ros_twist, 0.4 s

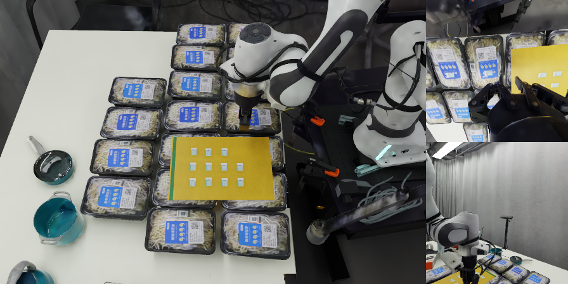R 420 3 125, 1 0 -100, 4 100 0, 41. Camera 485 667 1036, 2 -54 -84, -100 -4 0

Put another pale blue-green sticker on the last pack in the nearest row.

twist: {linear: {x: 0.020, y: 0.195, z: -0.045}, angular: {x: -0.01, y: 0.00, z: -0.06}}
gripper: {position: 0.041}
